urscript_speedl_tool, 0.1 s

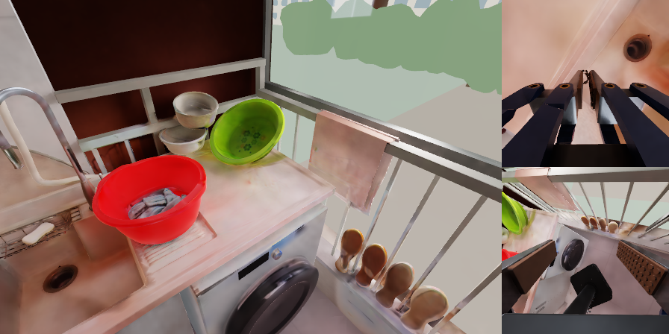R 504 251 231, -1 84 55, 79 35 -51, 75. L -699 600 286, -19 98 -8, 28 13 95, 8. Base. Camera 868, 0 58 81, 100 1 0

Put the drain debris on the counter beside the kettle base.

speedl(in_tool([0.000, 0.000, 0.000, 0.00, 0.00, 0.00]), a=5) # right
rq_move(0) # right
speedl(in_tool([0.046, -0.045, -0.081, -0.02, -0.03, -0.22]), a=5) # left
rq_move(243) # left
set_base([0.000, 0.000, 0.00])
